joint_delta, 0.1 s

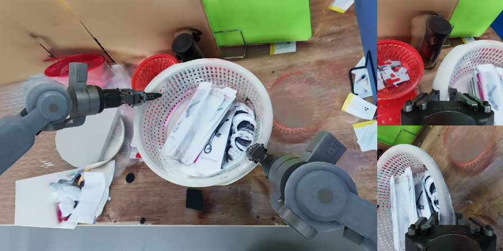R joints -32 33 -19 137 141 11 59, 364 -39 168, 44 50 -74, -41 -63 -66, 28. L joints 153 13 -111 -105 -108 39 -6, 527 246 179, 47 -44 -77, -35 -89 29, 17. Camera 136 -189 859, 37 40 -84, 15 -92 -37

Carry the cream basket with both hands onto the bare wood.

R488479525502516503500472 L465558557535485485517483
